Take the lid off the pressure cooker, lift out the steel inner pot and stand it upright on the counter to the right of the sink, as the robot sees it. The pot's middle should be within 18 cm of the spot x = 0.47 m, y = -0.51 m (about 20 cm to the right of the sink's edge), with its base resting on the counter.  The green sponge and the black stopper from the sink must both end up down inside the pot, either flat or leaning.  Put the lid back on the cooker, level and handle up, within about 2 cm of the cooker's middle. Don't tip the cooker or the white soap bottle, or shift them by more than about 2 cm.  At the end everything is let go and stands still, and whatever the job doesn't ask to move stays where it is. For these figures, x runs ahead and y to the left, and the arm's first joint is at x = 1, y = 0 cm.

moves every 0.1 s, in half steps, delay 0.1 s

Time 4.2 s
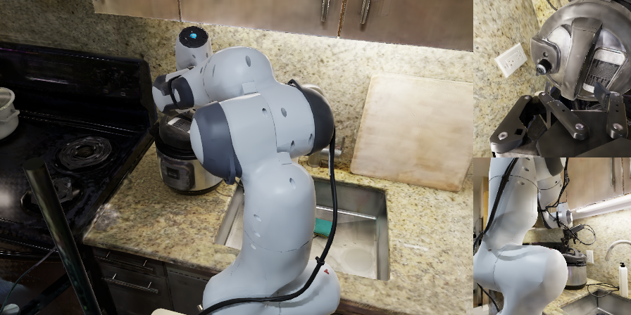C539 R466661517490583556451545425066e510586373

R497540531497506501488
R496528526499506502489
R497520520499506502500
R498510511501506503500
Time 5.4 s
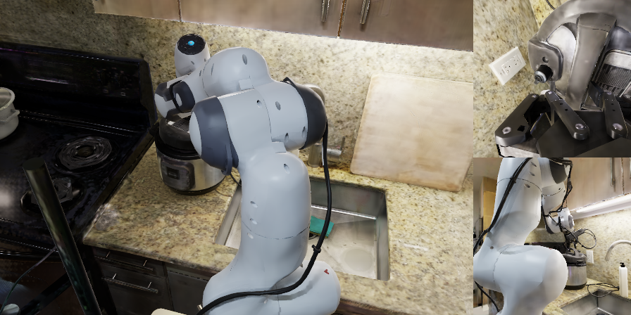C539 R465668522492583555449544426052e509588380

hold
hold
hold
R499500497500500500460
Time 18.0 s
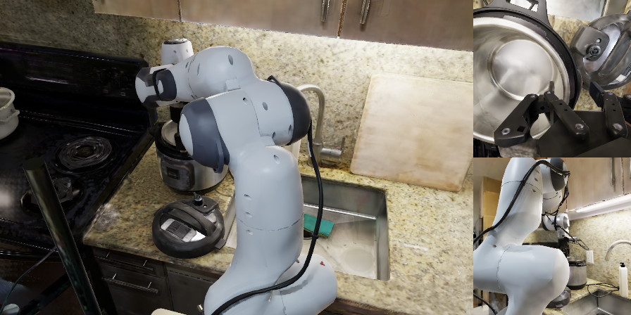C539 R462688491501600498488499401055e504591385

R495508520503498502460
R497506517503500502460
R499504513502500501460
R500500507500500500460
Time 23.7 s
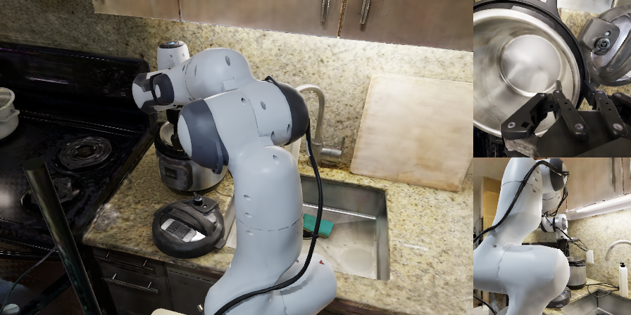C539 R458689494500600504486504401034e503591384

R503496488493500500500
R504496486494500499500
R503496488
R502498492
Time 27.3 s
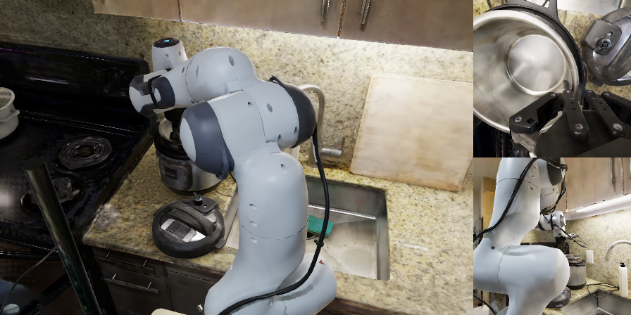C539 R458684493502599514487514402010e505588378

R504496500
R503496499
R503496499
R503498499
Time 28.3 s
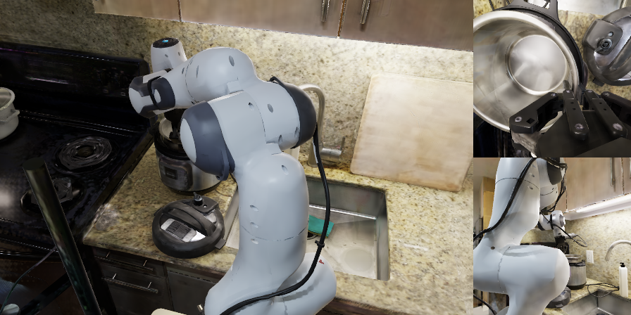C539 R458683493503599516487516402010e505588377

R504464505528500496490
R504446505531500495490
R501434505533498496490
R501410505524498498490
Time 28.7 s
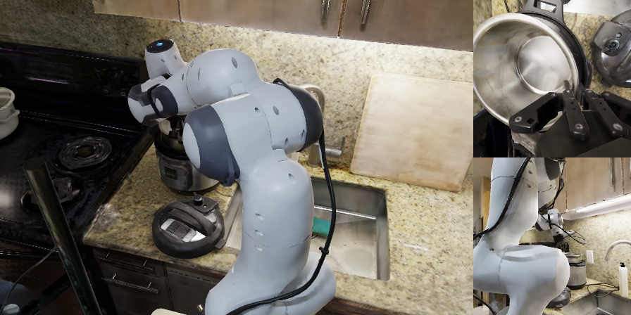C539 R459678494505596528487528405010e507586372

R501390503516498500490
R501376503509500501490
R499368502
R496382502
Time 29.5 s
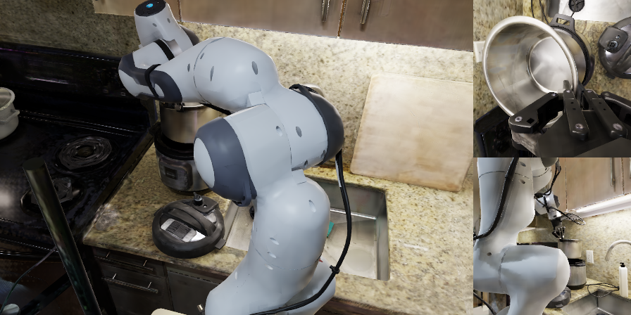C539 R460648491507592538485539409009e512583360

R487488520495494501491
R486492522496494502491
R485494521496494502491
R485494521496494502491
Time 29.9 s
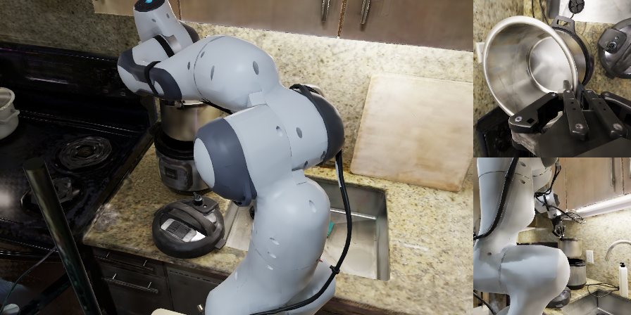C539 R461647491507592538485538409009e512583360

R485494521496494502491
R486494522497494501491
R489494522
R494494517
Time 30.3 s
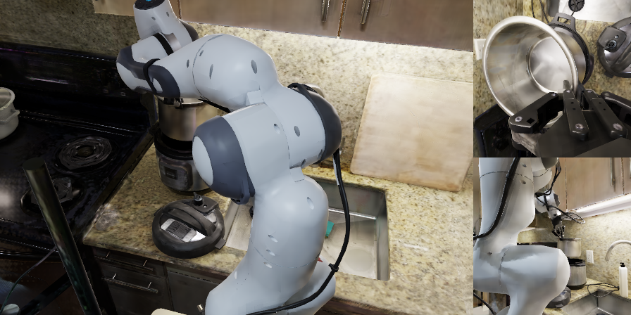C539 R459647492506593536487537408009e511583362

R498496511
R501496503
hold
R501498494
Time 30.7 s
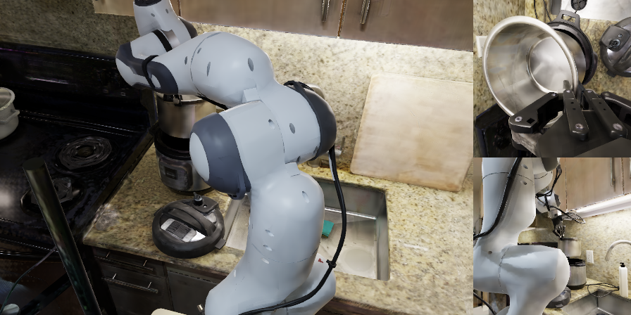C539 R459646495506593536488537408009e510584364

R501500494
R503500495
R503500495
R503500495
R503500495
R503500495
R503500495
R503500495
R503502495
R502502497
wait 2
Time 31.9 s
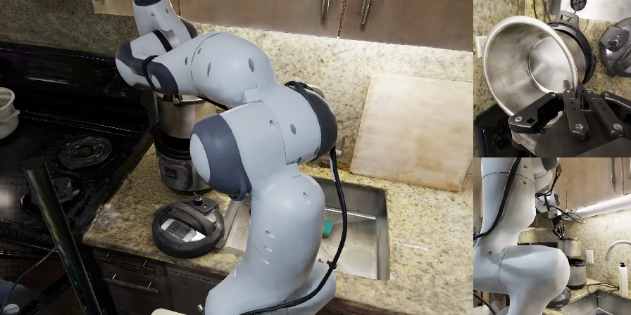C539 R459646494506593536488537408009e510584363

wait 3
R493496489502502501491
R486494473502506501491
R503490448502510501491
R520488428500514500491
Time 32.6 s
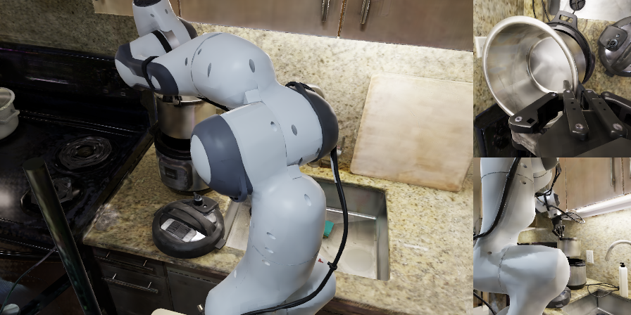C539 R458646492506593536487537408009e511583362

R564486415501520498491
R599486406501524498491
R636490407504526498491
R660492410504526498491
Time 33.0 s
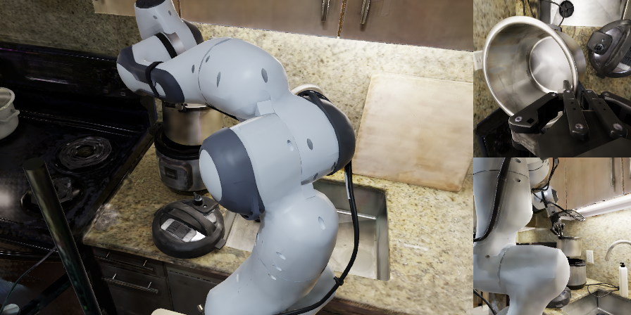C539 R465644482508593535479536409009e515583352

R676496415505526496491
R678496419505524496491
R677498425503522495491
R674498430503520495491
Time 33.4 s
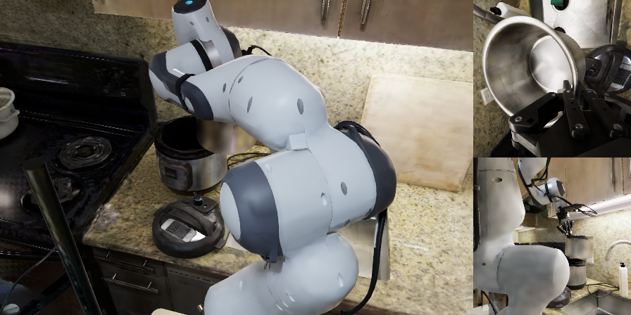C539 R490643470512593534466536413009e523585335

R675498436504518493491
R675496440504518493491
R675496443504516493491
R674494445503516495491
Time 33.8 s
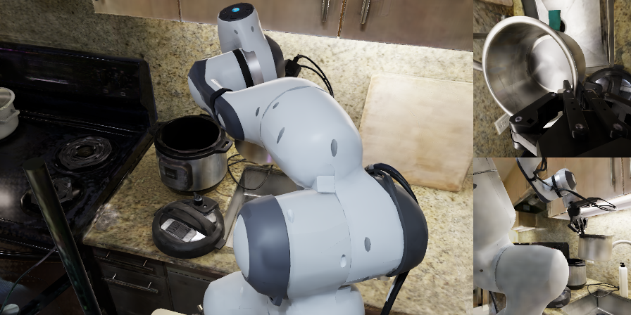C539 R517644461517593533456537418009e526589321

R673494446501516494491
R674494449501516494491
R673496451502516492491
R675498452502516492491
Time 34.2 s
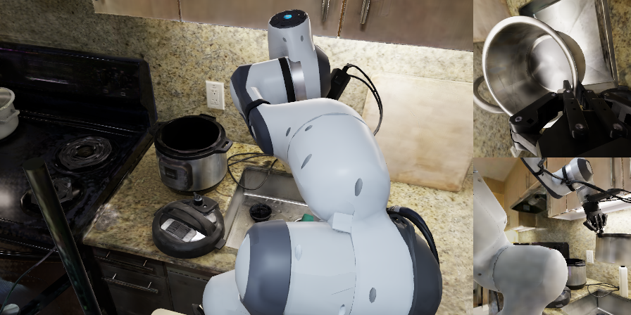C539 R543644453520593531448537423009e527593312

R674502454501516494491
R674504456501516494491
R674510461502516492491
R675512466502516492491
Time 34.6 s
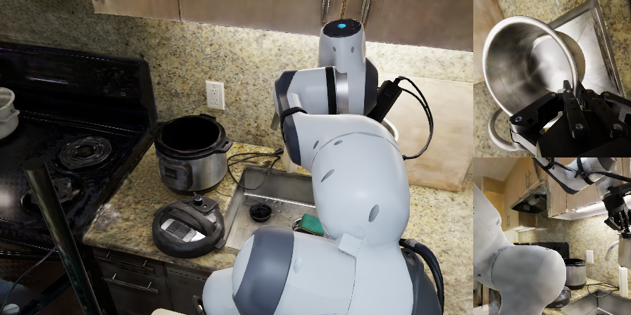C539 R569647443523593529440537429009e526596308

R676518469504518490491
R678526473501518491491
R679536476499520490491
R681544477499520490491
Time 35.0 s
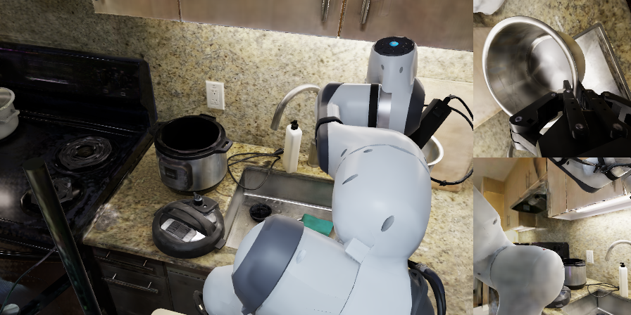C539 R596653434526593527431538438009e525595309

R679558480497522489491
R674570480497522489491
R658594484496522488491
R644612487494522487491
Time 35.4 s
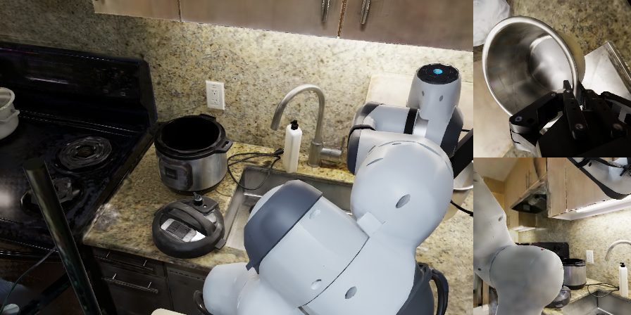C539 R615663429529592526425538446009e527592316

R615632493493520489491
R587646499493518489491
R561640507495516490491
R547630512496516491491
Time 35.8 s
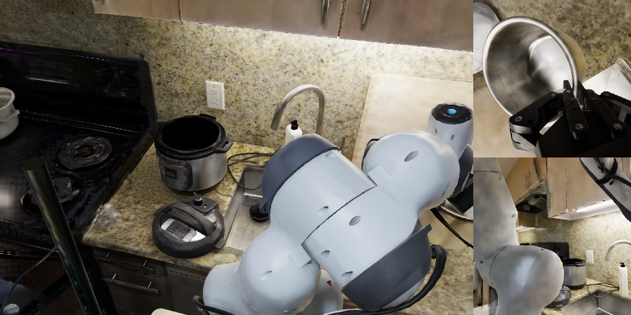C539 R629684425533592521420539454009e531587331

R536604517498512492491
R533582518498508492491
R532556517498504492491
R530538516498500492491
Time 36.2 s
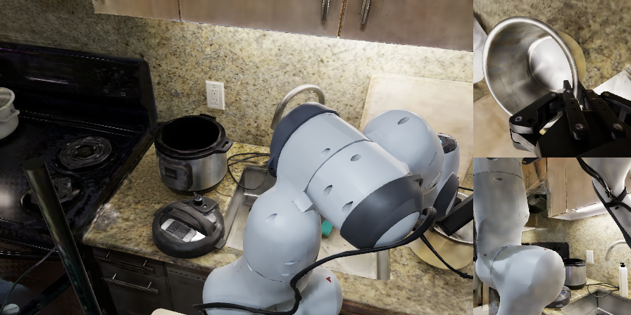C539 R631702425534592518417538459009e534585347

R529520513499498490491
R528510512499496490491
R522506506497498493491
R517504503497498493491
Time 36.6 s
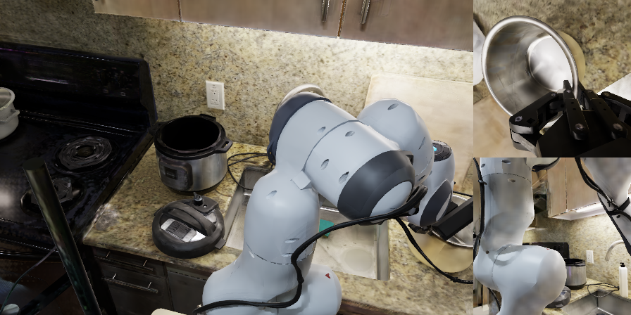C539 R633706427536592519418540460009e534585356

R515502502496498495529
R513502501498498496529
R513500501498498496528
R513500501498498496518
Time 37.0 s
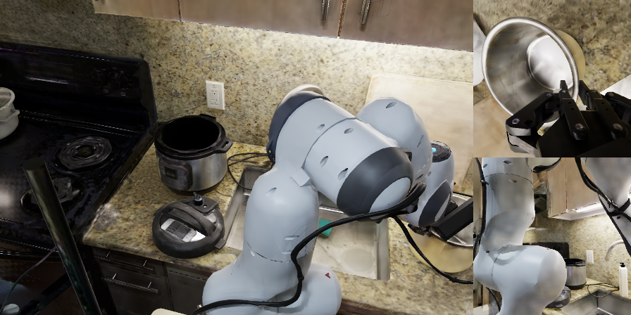C539 R633706427536591519418541460024e534585357

R511502502496498495509
R511500502
R508500502
R504500500
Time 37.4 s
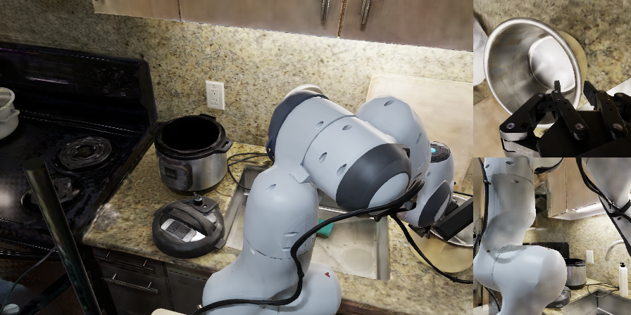C539 R634706427537591518419541459038e534585359

hold
hold
hold
hold
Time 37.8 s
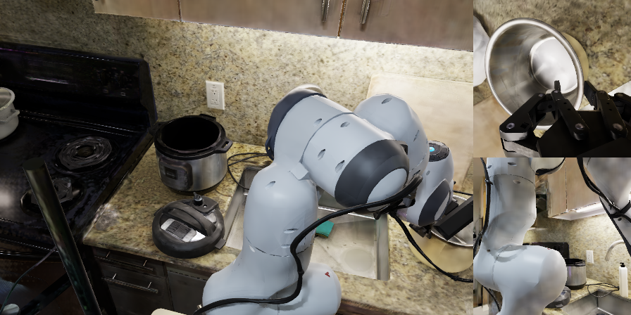C539 R635707427538591517419542458038e534585359

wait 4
R490482496
R485466493
R461456490501498505500
R439450489502496508500
R406466501500488512500
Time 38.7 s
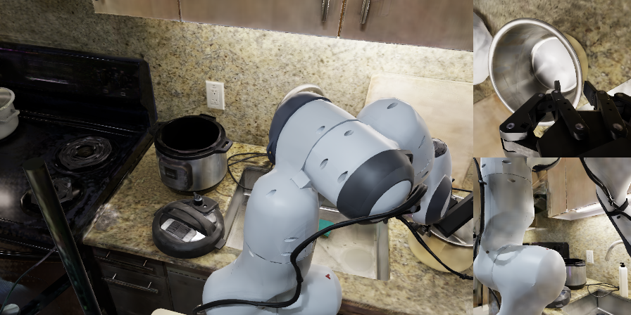C539 R633704427539591517420542457038e534585354

R380486513496484514500
R362524538492478516509
R360556557489476519509
R371584573485474517513
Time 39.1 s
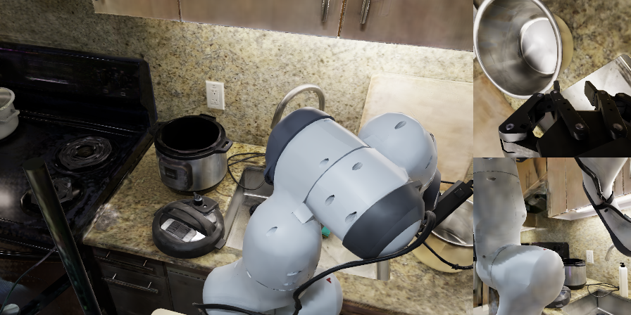C539 R618702431532593520423537449043e533585344

R383604584482474517506
R409612587480474514509
R451588564484480507505
R476580558484482500500
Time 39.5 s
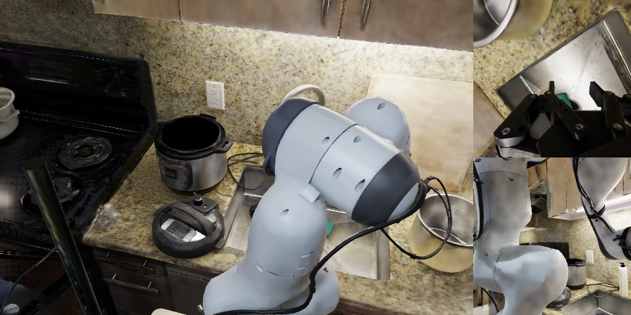C539 R596717446516597518427524436058e532585358

R495562546486486496500
R485578563487482499500
R471598583485478502500
R460620600482476503507
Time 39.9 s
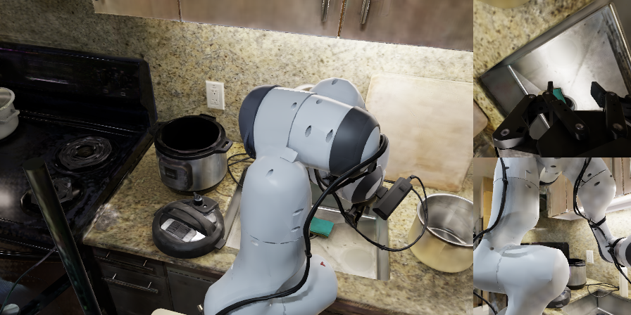C539 R592724454514598516432521430058e526587376

R455638604478474505507
R452648606478474510509
R449650610478474513500
R452644606480476514509
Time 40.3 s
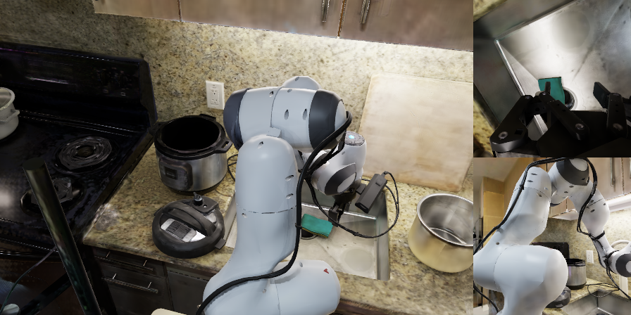C539 R584740469511599511441515420067e521598398

R453636605482476515505
R456620591486480515509
R462606578489484514505
R471582555490488513509
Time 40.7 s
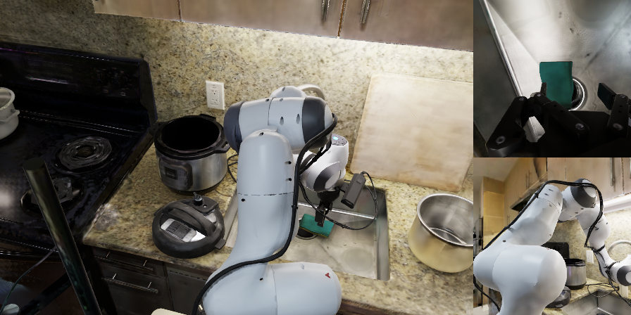C539 R576757484506600505451507413078e520612414

R477564538493490512505
R483544520494494510500
R486530508494498510500
R488522500496500510500
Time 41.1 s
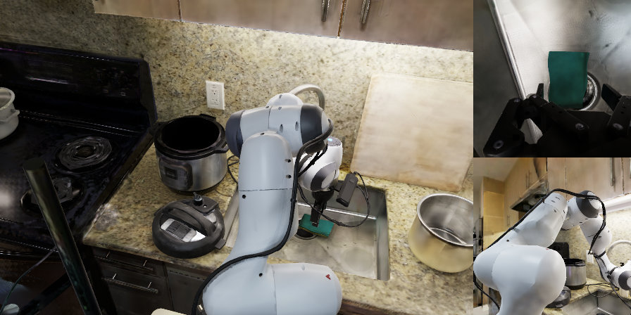C539 R574764491505600503455504411084e521619420

R489518495496500510500
R486518492496500510500
R485520491496500510500
R487518494496500507500
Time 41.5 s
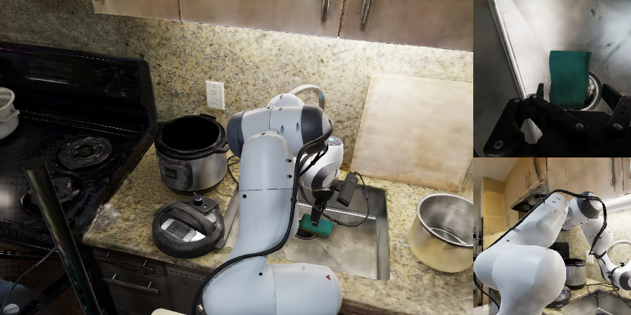C539 R574764491503600502455503411084e522620420

R492512498
R496508500
hold
hold
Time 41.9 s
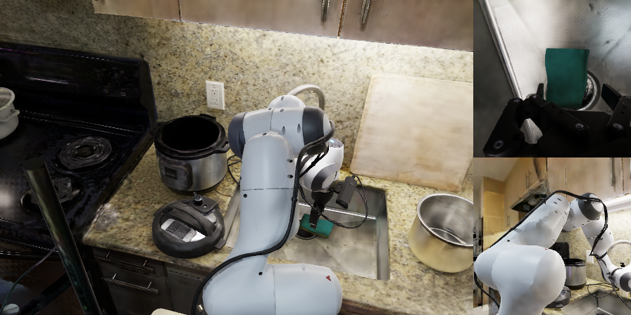C539 R573766490501600501455501411084e522621421

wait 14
R507512500503500502500
R513526501504498505500
R515536502506498506500
R515544507505498503500
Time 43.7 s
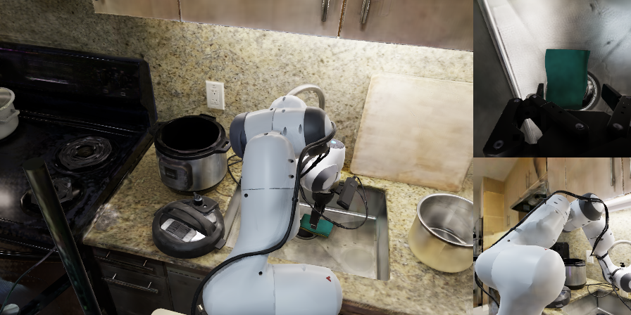C539 R573767490499600501455500411084e524622421

R513546513
R509548515505500499500
R506544518505500499500
R506540518507500497500
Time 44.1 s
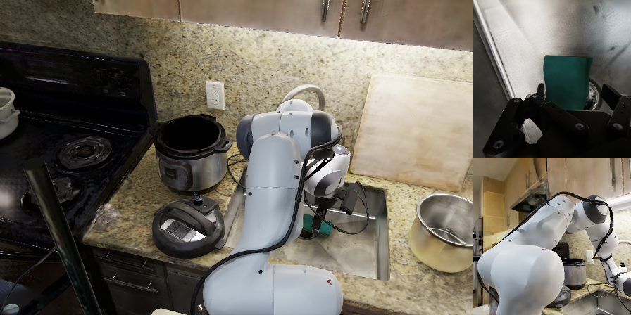C539 R575772489496600501455500410084e527624422

R507528516505500496500
R507520516505500496500
R505514515
R505512515
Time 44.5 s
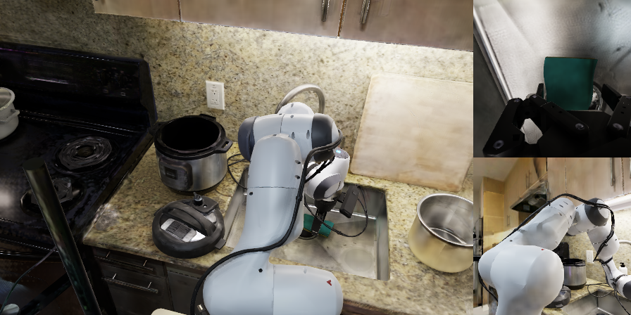C539 R575775489496600502456500410084e528627423

R504512512
R504514512
R504512509
R504510505
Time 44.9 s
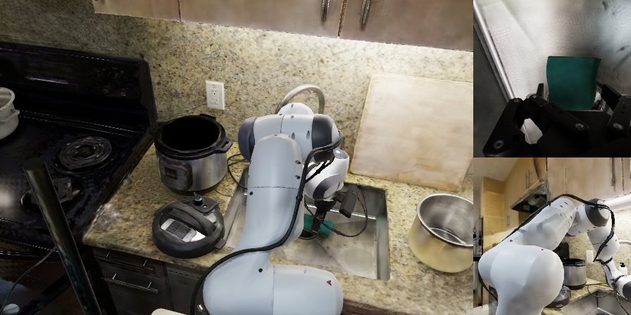C539 R575776491497600503455502411084e528627424

R502506504
hold
hold
hold
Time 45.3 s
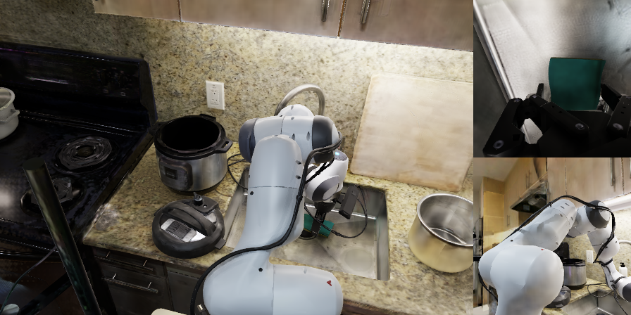C539 R575777491498600504455502411084e528628424

hold
hold
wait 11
R499498497500500500460
R499498497500500500460
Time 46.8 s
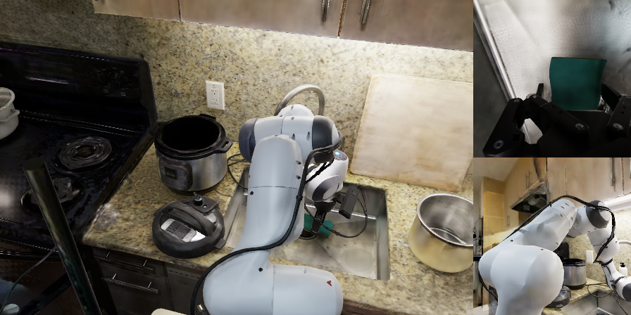C539 R575776491498600504455502411083e528628424

R499498497500500500460
R499498497500500500460
R499502497500500500460
R499504497500500500460
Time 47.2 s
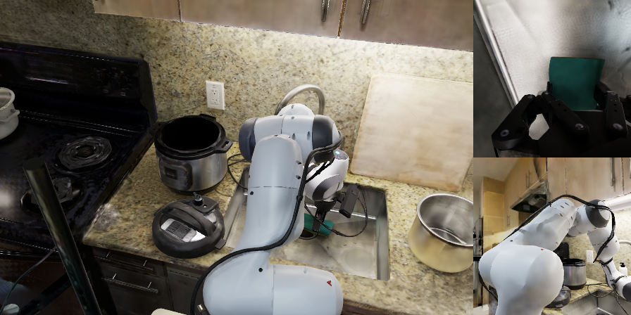C539 R575776491498600504455503411060e528628424

R499504497500500500460
R501504498500500500460
R501504498
R501504498
R501504498
R501504498
R500486496
R501466494
R505436489
R509406482
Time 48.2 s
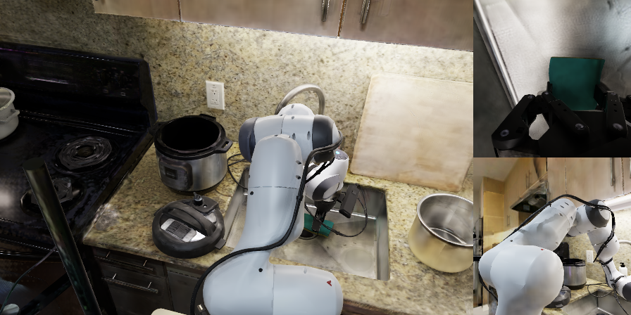C539 R575775491497600504455503411060e528626423

R518372462
R523352444
R528334423495500501490
R533324412493502503490
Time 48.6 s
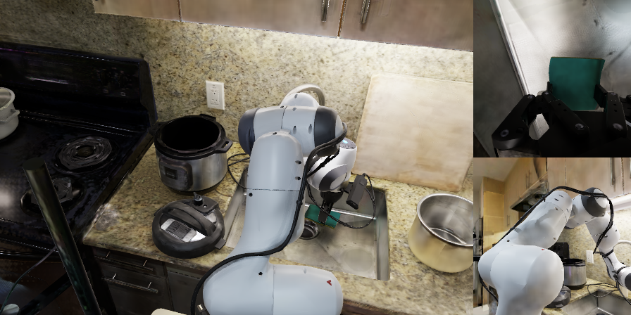C539 R580760489498600507455505411060e528617417

R535322404493504503490
R537322401495504501490
R542328401495506501490
R543332402495508501490
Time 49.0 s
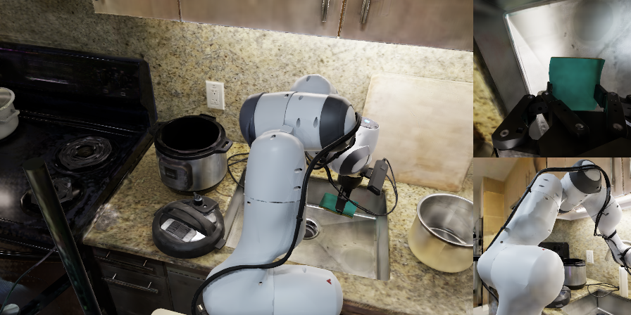C539 R589735479498600506455505411060e528601402

R551338405495508501490
R559342407496508502490
R572352408496508502490
R586358409496508500490
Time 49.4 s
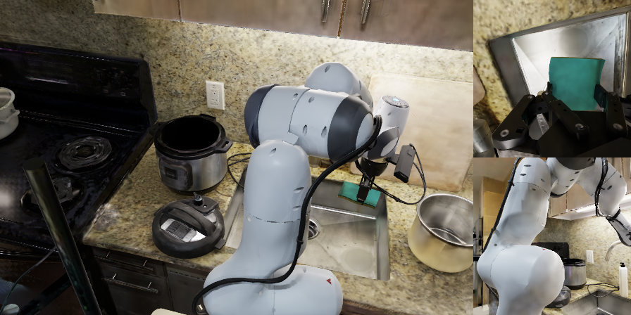C539 R599712467498600506454504411060e529591386

R608372411494508499490
R625382414494506499490
R641404415494504499490
R653420415492504498490
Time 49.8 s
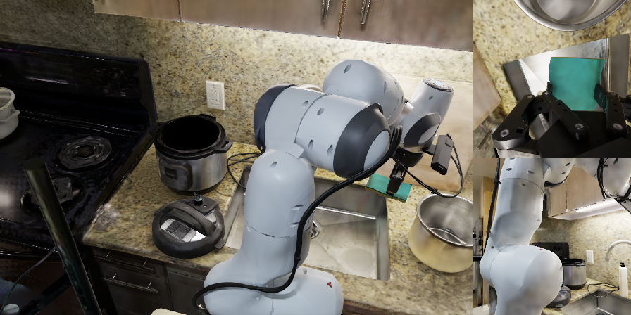C539 R617692453497600508450505413060e533588375

R657456420492504498490
R660488426491504499490
R646538441491504499490
R634574453488504500490
